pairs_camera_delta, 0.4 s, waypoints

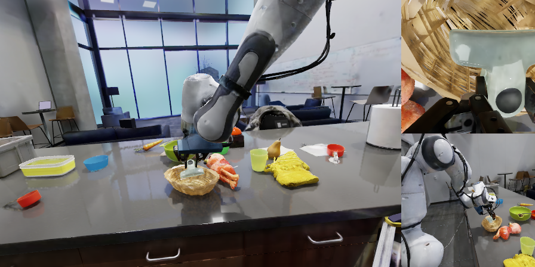R -39 122 671, -9 82 57, -98 2 -18, 32. Camera 387, -7 -96 -26

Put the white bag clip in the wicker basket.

position x=-3 y=+47 z=+21 rotation rx=+0.8 ry=-0.7 rz=+1.2 grip=-32
